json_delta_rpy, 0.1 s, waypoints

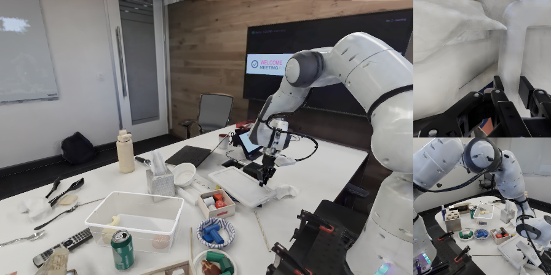R 479 -357 62, 4 17 -98, 21 96 18, 25. Camera 79 545 657, 63 -70 -35, -74 -68 3

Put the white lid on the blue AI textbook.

{"arm": {"position": {"x": 9.2, "y": -0.8, "z": 0.9}, "rotation": {"roll": 1.0, "pitch": -1.4, "yaw": 1.3}, "grip": 0.04}}
